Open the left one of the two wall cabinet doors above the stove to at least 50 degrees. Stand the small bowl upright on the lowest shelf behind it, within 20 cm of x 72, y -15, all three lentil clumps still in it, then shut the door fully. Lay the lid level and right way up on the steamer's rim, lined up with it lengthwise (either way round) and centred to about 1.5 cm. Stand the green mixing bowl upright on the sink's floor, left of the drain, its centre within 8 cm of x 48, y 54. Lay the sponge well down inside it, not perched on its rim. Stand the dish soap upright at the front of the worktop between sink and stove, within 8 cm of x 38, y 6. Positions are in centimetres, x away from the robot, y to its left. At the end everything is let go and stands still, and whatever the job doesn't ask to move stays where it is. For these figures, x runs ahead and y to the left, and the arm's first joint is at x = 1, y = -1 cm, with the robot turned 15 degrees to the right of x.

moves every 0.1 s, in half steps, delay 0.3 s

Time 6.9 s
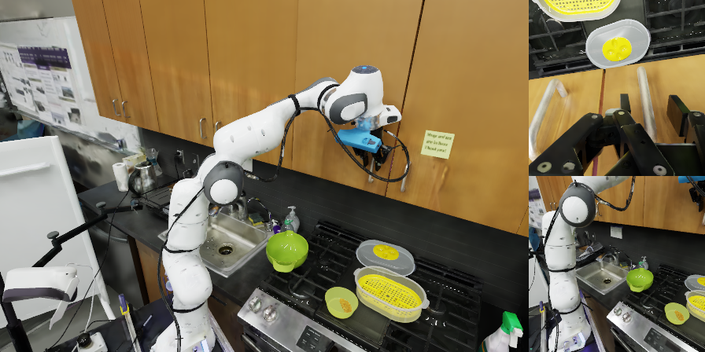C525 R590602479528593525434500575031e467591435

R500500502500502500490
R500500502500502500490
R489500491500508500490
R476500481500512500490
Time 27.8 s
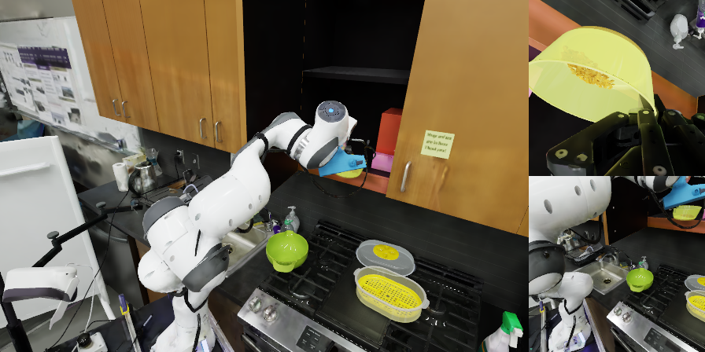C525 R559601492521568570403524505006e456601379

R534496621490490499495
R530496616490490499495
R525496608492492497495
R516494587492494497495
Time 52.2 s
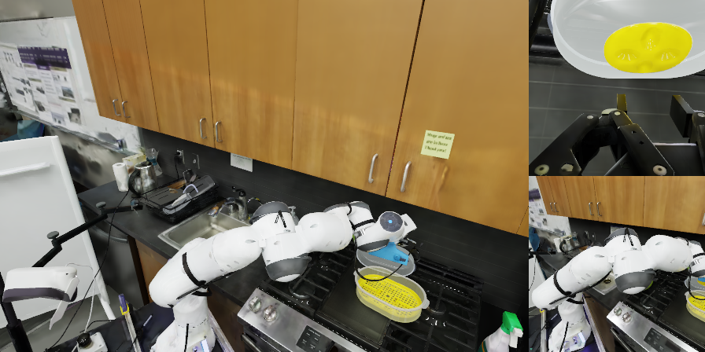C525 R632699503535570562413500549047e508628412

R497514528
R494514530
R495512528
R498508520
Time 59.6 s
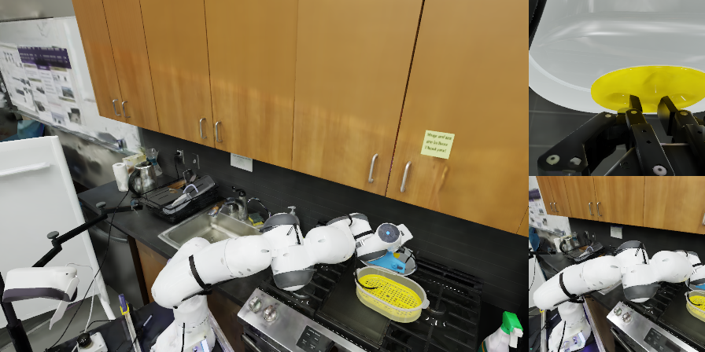C525 R636711511536568564413501548023e513639416

R446414429499506506490
R439434422497508508490
R434452415497510508490
R432462413497512508490
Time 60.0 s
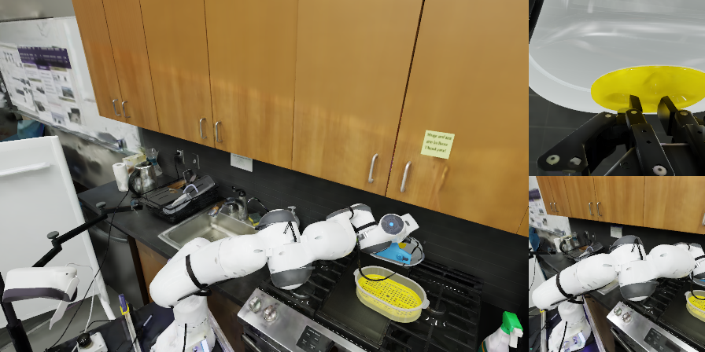C525 R637695505540565565414502551023e510633411

R432472413495512505490
R432480413495514505490
R432484413496514503490
R432486413496514503490
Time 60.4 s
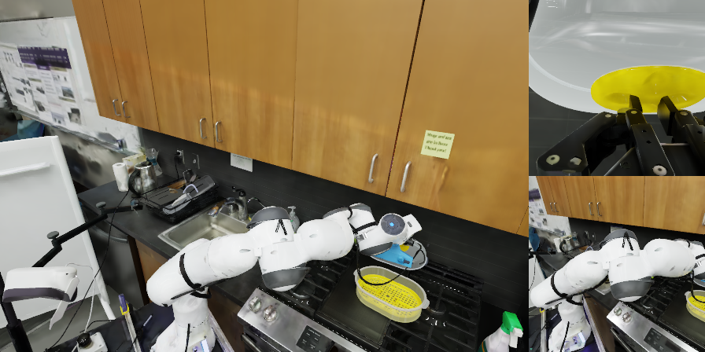C525 R633691492542566563416501555023e504626402

R432488411496516503490
R432490411493516505490
R432492411493516505490
R434492417493514505490
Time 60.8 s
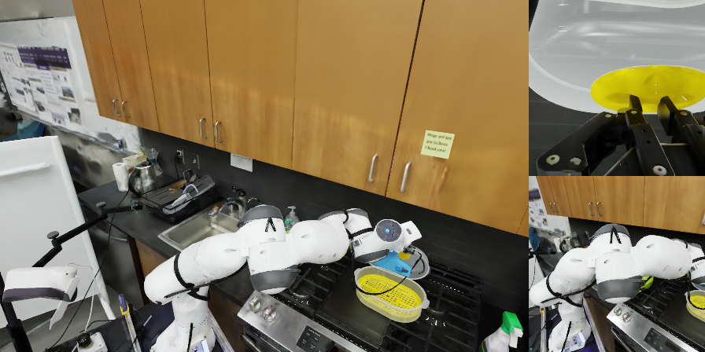C525 R629691478546567559420502559023e497620395

R441492438495512505490
R446494449496512503490
R451494460496510503490
R454494464496510503490
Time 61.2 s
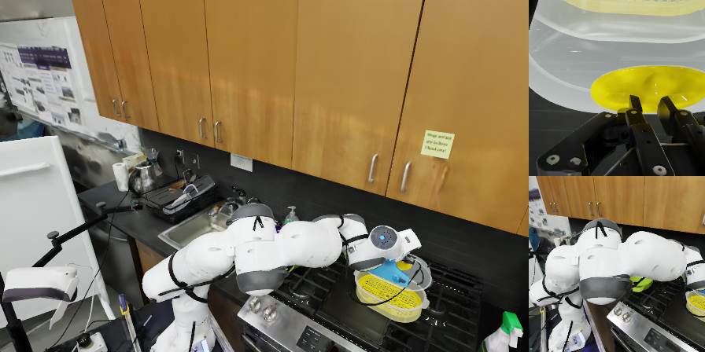C525 R624691465548568555423503564023e491616390

R456492466498508504490
R461492475498508504490
R462492479498508504490
R464494482498506504490
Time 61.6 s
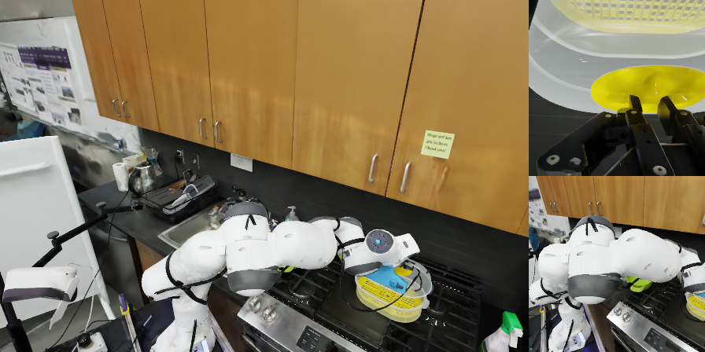C525 R621692459550569553425504566023e487613387

R464494482498506504490
R466492480498506504490
R466494480498508504490
R468494484498506504490
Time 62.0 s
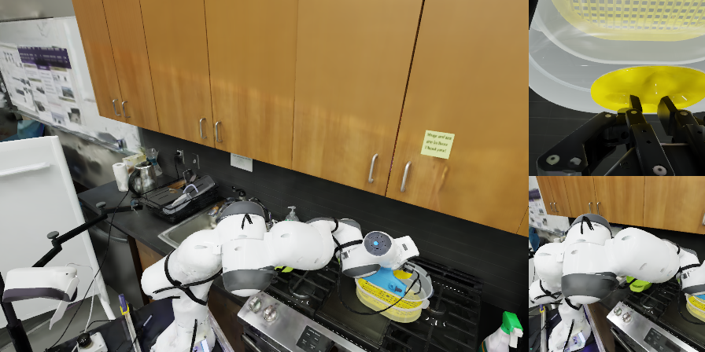C525 R620692456551569552426504567023e485612386

R469494490498506504490
R470492496498506504490
R470492498500504504490
R472492499500504504490
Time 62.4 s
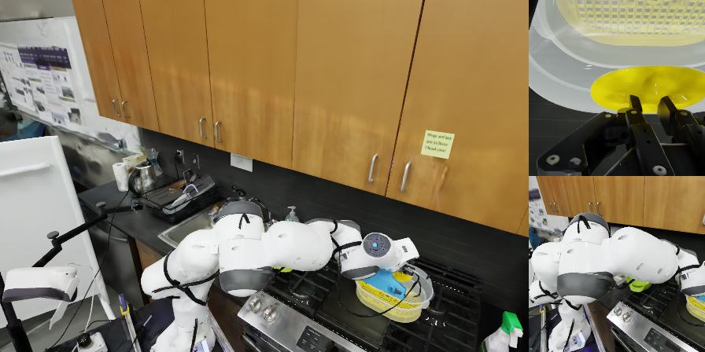C525 R619692454551569551427505568023e484612386

R472494499500504504490
R476494497
R482496498
R490498499
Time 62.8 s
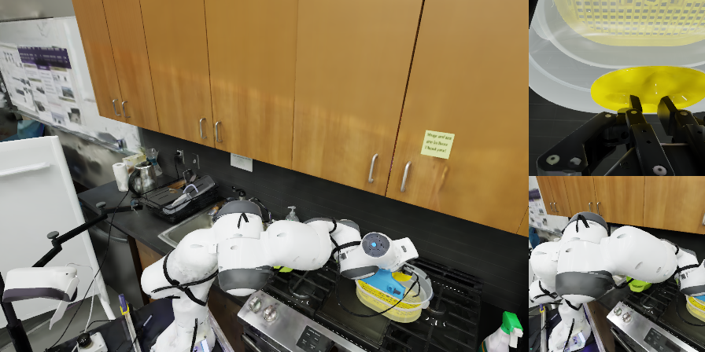C525 R618691454551569551427504568023e483611386

hold
hold
hold
R504500500
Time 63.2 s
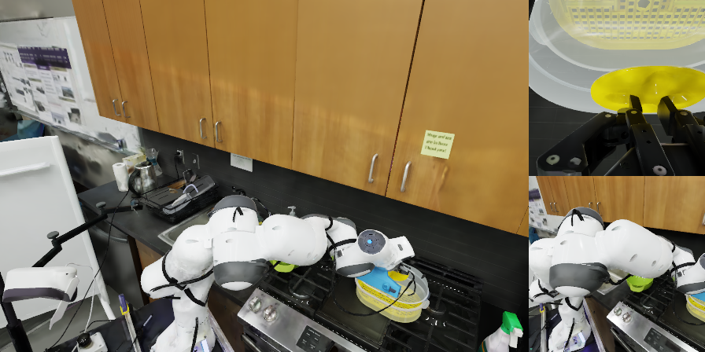C525 R615691454551571549428504569023e481608387

R504500500
R504500500
R504500502
R504500502
R504500502
R504500502
R504500502
R504500502
R504500502
R504498502
R504498502
hold
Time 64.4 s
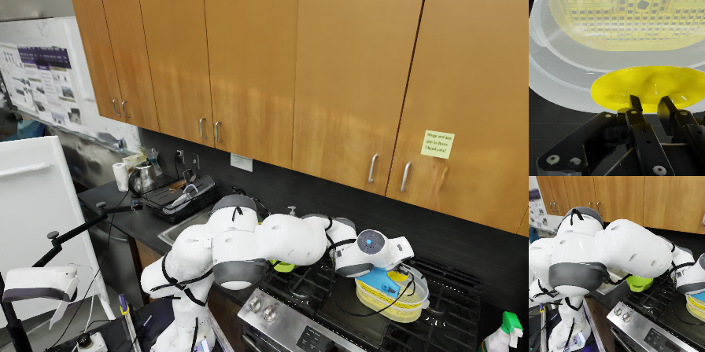C525 R615691453551571549428504570023e481608387

hold
hold
hold
hold
